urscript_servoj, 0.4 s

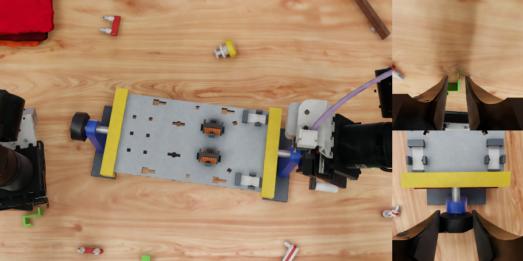R joints 12 83 56 -44 -42 -64, 269 -161 116, 10 70 -71, 99 -13 1, 44. L joints -5 91 46 -45 0 -14, 208 278 15, -1 1 -100, 16 -99 -1, 24. Camera 148 -1 755, 24 0 -97, 0 -100 0
servoj([0.2018, 1.4542, 0.9820, -0.7765, -0.7313, -1.1217]) # right
rq_move(129) # right
servoj([-0.0912, 1.5949, 0.8109, -0.7841, -0.0051, -0.2498]) # left
rq_move(188) # left

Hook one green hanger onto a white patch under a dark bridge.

rq_move(255) # right
servoj([-0.0912, 1.5949, 0.8082, -0.7744, -0.0051, -0.2498]) # left
rq_move(190) # left
